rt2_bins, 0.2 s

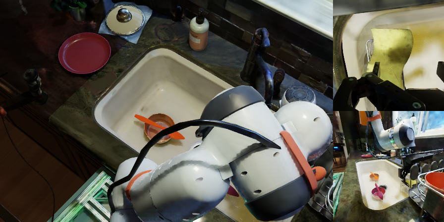R 520 -167 -21, 14 -17 -98, -99 8 -15, 88. Camera -112 -182 1098, 38 32 -87, 65 -76 0

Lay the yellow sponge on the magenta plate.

0 140 126 124 124 126 121 0
